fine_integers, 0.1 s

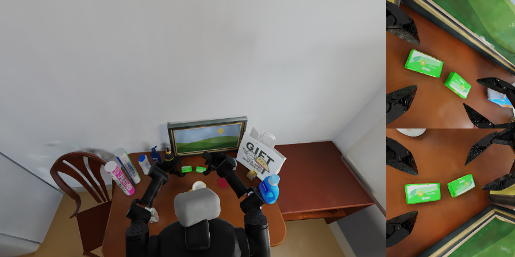R 579 -95 46, 24 49 -84, 93 -36 5, 74. L 593 70 42, 30 -57 -76, -93 -34 -11, 82. Camera -98 2 1296, 67 -3 -74, -7 -100 -3
57861,-9465,4610,-22809,-15812,-7118,7442,59306,6955,4172,21773,-15820,8856,8174

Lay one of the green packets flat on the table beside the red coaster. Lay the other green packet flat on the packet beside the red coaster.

58589,-8002,2098,-22839,-15815,-7070,7344,60235,5283,1967,21801,-15797,8813,8174
